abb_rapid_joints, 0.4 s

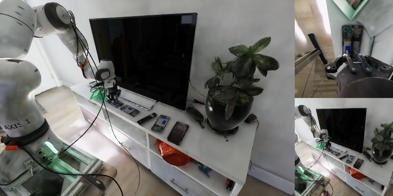R joints 28 51 -13 -110 25 157 100, 563 131 26, -1 -1 -100, 97 -24 -1, 28. Camera -95 -589 631, 72 44 -54, 48 -87 -8
MoveAbsJ [28.1,51.1,-13.3,-109.7,25.4,157.4,100.1], vmax, fine, tool0;
g_MoveTo 27.9;

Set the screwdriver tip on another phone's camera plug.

MoveAbsJ [27.7,51.9,-12.9,-108.9,26.0,157.9,99.6], vmax, fine, tool0;
g_MoveTo 28.1;
